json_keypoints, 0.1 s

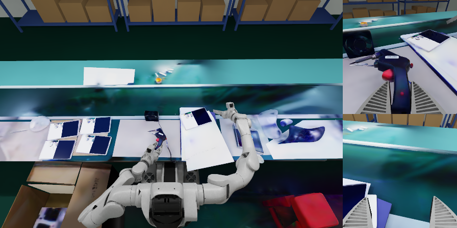R 744 -453 97, 75 15 -65, 20 -98 0, 119. L 425 73 92, 78 -33 -53, -39 -92 0, 40. Camera -165 -20 1360, 57 0 -82, -2 -100 -1
{"right": {"points": [654.6, -471.0, 174.3, 730.5, -385.0, 96.2, 758.1, -521.5, 96.9]}, "left": {"points": [331.6, 113.2, 155.5, 413.4, 45.2, 92.2, 437.2, 100.8, 92.2]}}

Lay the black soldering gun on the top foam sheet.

{"right": {"points": [654.7, -471.1, 174.5, 730.6, -384.8, 96.4, 758.2, -522.0, 97.0]}, "left": {"points": [331.5, 113.0, 155.5, 416.7, 52.6, 92.3, 434.1, 93.5, 92.3]}}
